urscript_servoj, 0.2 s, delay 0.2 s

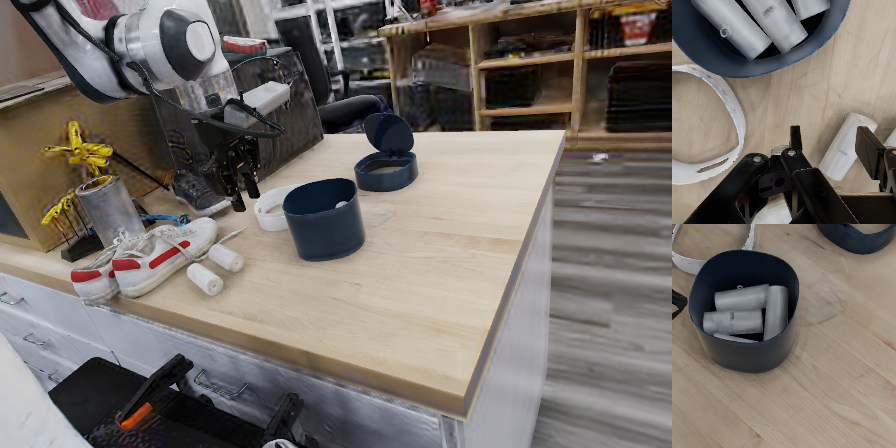R joints -2 10 18 -137 -7 147 -76, 485 141 119, 2 -2 -100, -99 -10 -2, 45. Camera -29 -405 423, 72 52 -47, 48 -85 -20
servoj([-0.0400, 0.1735, 0.3205, -2.3933, -0.1166, 2.5691, -1.3201])
rq_move(125)

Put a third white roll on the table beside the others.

servoj([-0.1281, 0.1770, 0.3284, -2.3148, -0.0853, 2.4586, -1.6875])
rq_move(126)
